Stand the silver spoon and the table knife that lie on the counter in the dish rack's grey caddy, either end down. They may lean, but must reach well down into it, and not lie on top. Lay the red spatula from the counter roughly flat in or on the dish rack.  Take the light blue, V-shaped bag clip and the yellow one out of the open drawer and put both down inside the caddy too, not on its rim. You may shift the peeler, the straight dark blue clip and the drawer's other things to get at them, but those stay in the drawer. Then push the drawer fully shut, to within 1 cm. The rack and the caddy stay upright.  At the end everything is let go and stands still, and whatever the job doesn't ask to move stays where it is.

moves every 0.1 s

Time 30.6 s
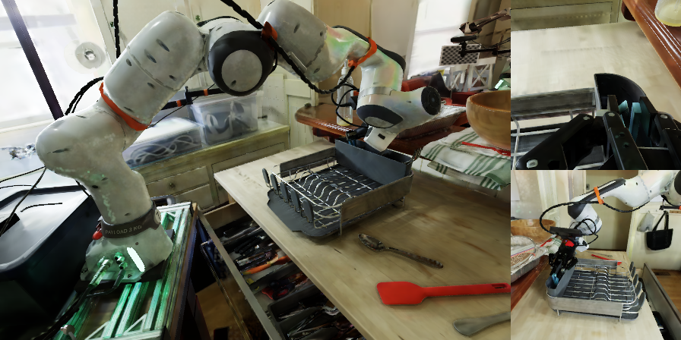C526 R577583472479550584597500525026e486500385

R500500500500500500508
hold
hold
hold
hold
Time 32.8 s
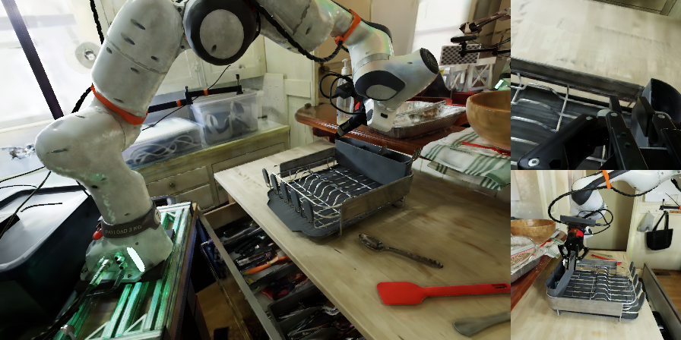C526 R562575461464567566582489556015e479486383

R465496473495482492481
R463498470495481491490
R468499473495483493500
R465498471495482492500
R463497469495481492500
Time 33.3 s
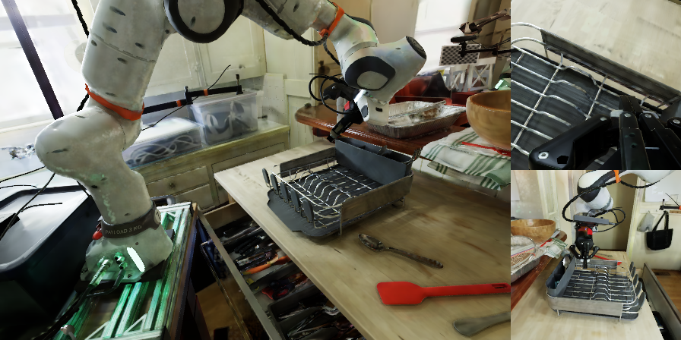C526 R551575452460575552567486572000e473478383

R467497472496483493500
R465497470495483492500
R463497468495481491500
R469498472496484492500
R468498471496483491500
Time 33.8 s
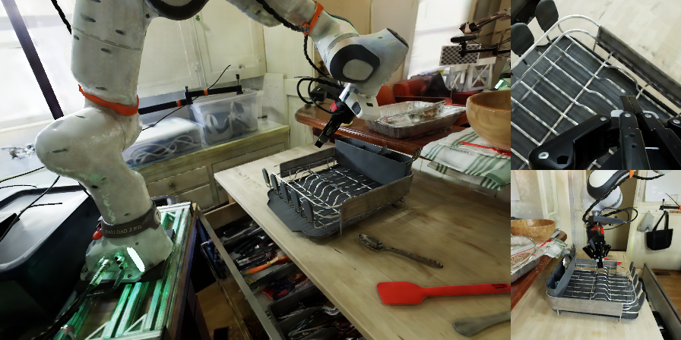C526 R539575442457582538549487586000e464469383

R467499469495482489500
R472499473496484490500
R470498472496483490500
R468497471495481489500
R473497475496484490500
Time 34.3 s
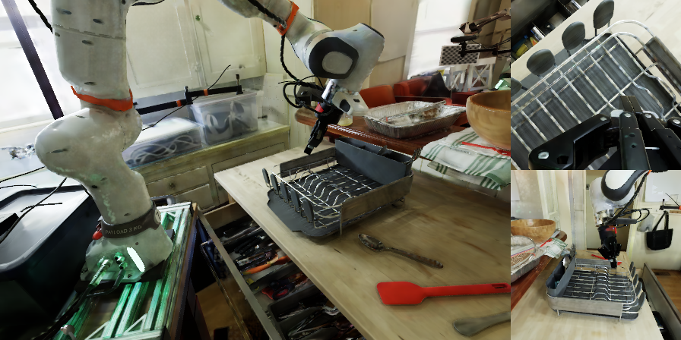C526 R528576432460589522529489595000e453461384

R471497474496483490500
R468497473495481489500
R473497477496483490500
R470497476496482490500
R469496474495481489500
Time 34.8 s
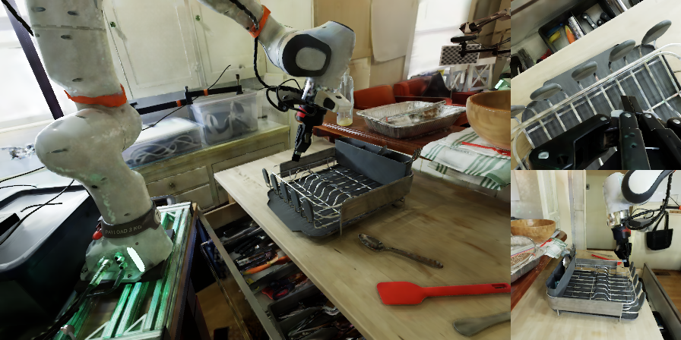C526 R517577422467594508509494599000e440454384

R474496478496483491500
R471496477496482490500
R470497476495481489500
R475498480496483490500
R473503481495483490500
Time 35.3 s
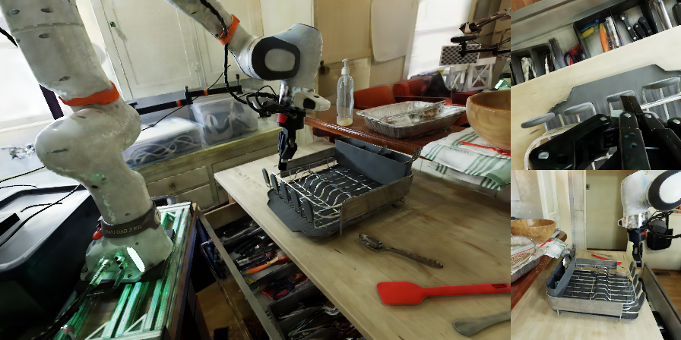C526 R506579412476597495489502599000e425450385

R472509481494482489500
R477509484495484490500
R476516485494484491500
R478520486493484491500
R479523488493484491500
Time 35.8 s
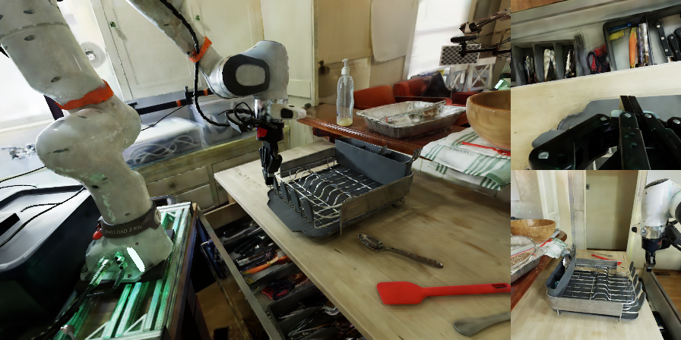C526 R496586404489598482471514595000e414449386

R480528490493485491500
R482531492493487491500
R483534493493488491500
R489526496495492493500
R492529497496493494500
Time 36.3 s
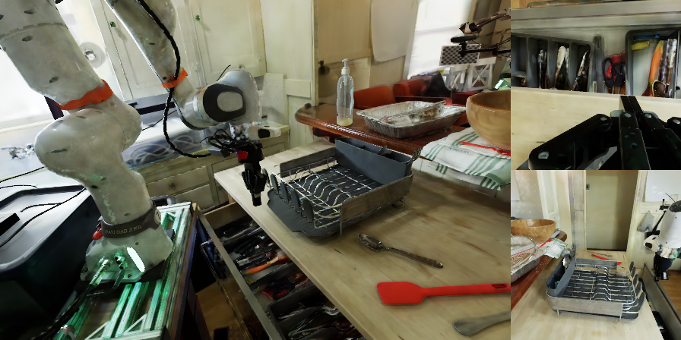C526 R486599399502596471458527587000e413449388

R496533499497494494500
R496541500498494495500
R498535504500496497500
R500539508503499499500
R504542509503500498500
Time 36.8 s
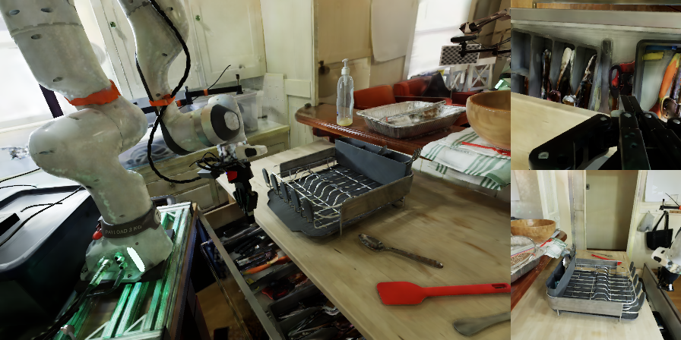C526 R481611395512593466454536581000e426451386

R508547510504500497500
R511541511504501499500
R513545509504503500500
R515548506504503500500
R515553504505502500500
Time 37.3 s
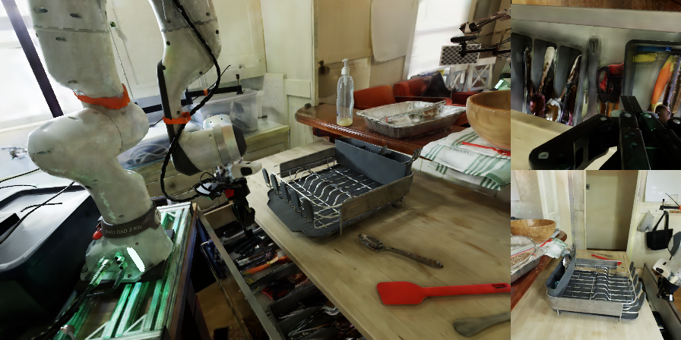C526 R479624396515594470453533582000e447457379

R514543504504502501500
R513547503505503502500e559541486
R513549502507502503500e557546484
R513549501507502503500
R509553502510502506500
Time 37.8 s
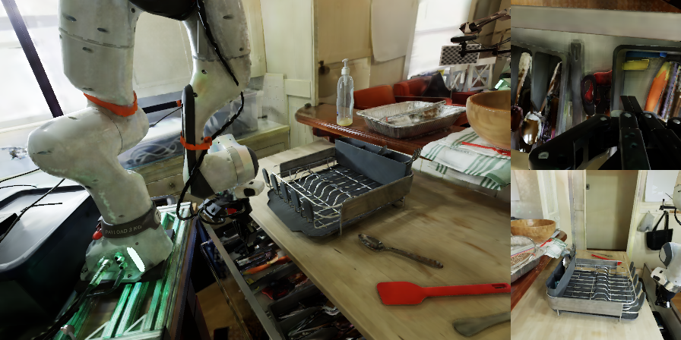C526 R477638396511597478453525585000e464469373

R507553503512502507500
R507551502513502507500
R509541500509502505500
R510537499508502505500
R510532501507502504500
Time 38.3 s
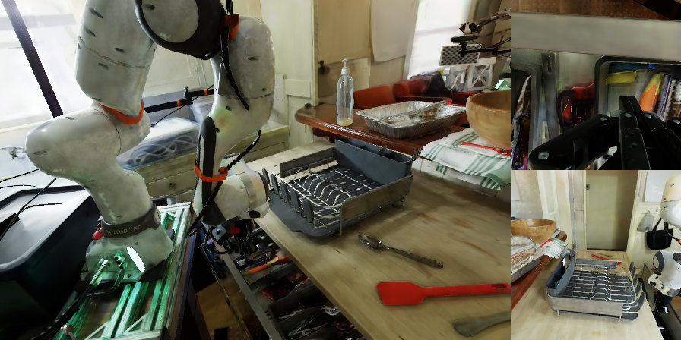C526 R475650396503599489452511587000e474482364

R511529501507501503500
R511527499506501502500
R511525498505501502500
R511523497504502502500
R511522497504502502500
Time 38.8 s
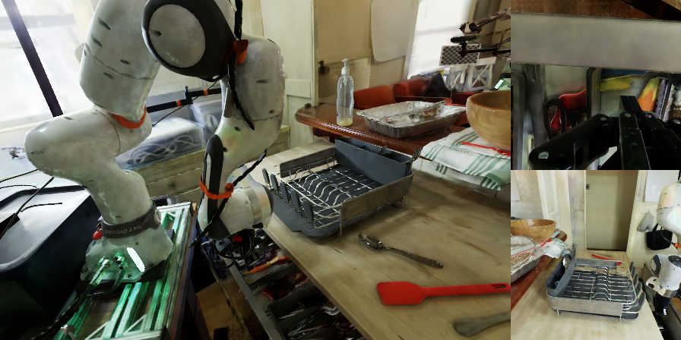C526 R474655396500600496452504588000e478489359

R511521497504501501500
R511521496503500501500
R511518496
R511516496
R512513497
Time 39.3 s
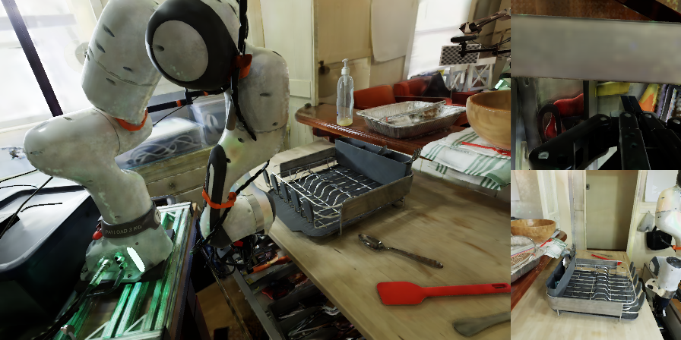C526 R474658396498600499453500588000e479492357

R512511496
R512510496
R512510495
R510510496
R506508498
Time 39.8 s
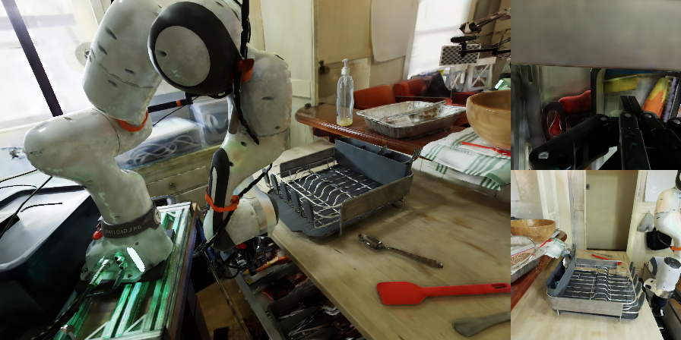C526 R477660395499600499453501588000e480494356

R503505500
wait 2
R500498500
R500497499
R500497499
R500497499
R500498499
R500498499
R500498499
R500498499
R500498499
R500498499
R500498499
R499498499
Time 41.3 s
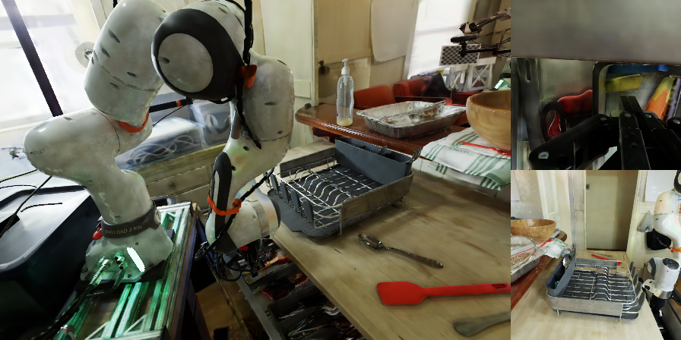C526 R477662396498600499453500588000e481495356

R499498499
hold
hold
hold
hold
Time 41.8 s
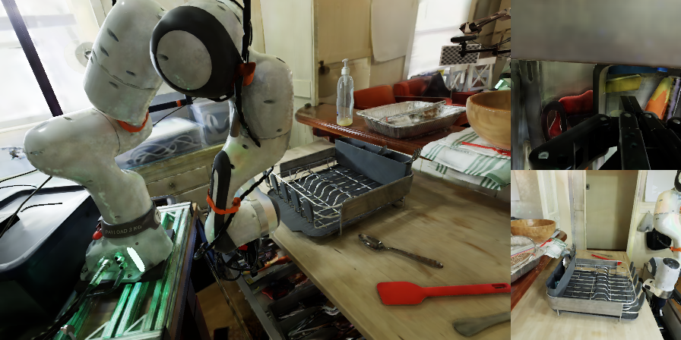C526 R477661395498600499452500588000e480495356

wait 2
R498505500502501498500
R497509499503501495500
R495512498504501493500
R494515499505502493500
R495515501505503494500
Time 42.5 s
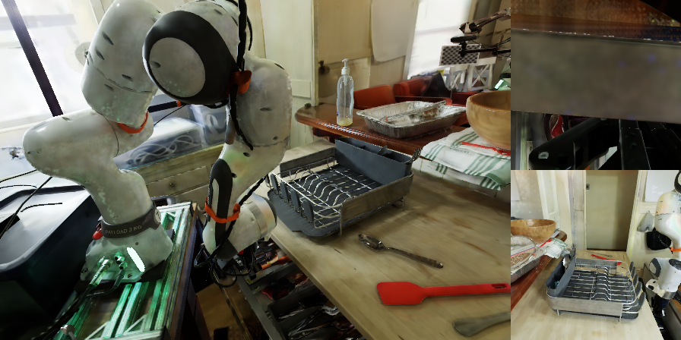C526 R476662393504600501451501587000e480496352

R497513504505503496500
R500510506504503497500
R503507508503503497500
R504505508502502498500
R504508508502502498500
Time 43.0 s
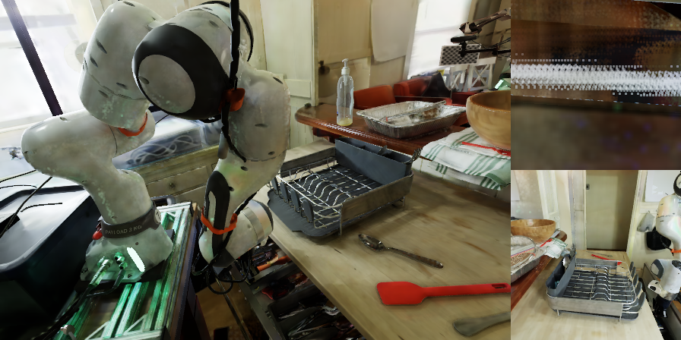C526 R474664393506600503451500587000e479499347

R504510507502502498500
R503513506502502498500
R503515504
R504513504
R504511504
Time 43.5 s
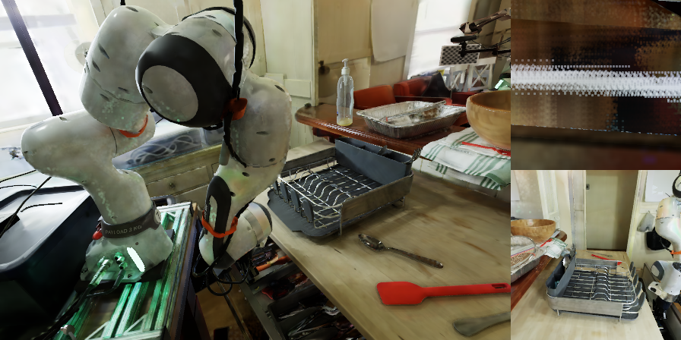C526 R474666394507600503452501588000e479501346

R504508504
R505507504
R505506504
R505506504
R504506503
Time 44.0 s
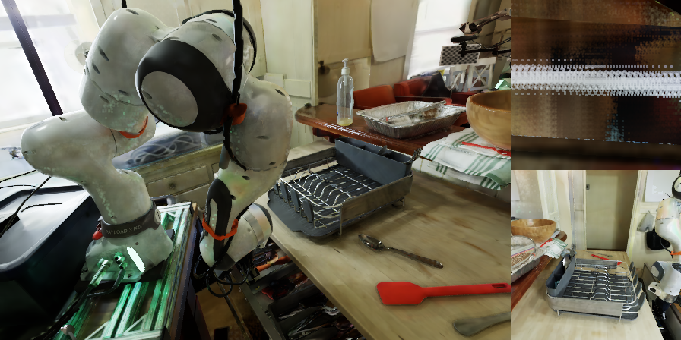C526 R475667394507600504452500588000e479502345

R503505502
R502505502
R502505502
R502505502
R502505502
R506505504
R509505506
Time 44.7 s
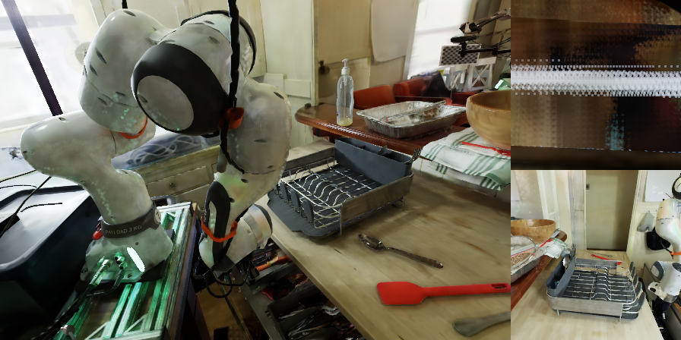C526 R475667394508600504453500588000e479503344

R513505508
R515505509
R515505510
R515505511
R514505511
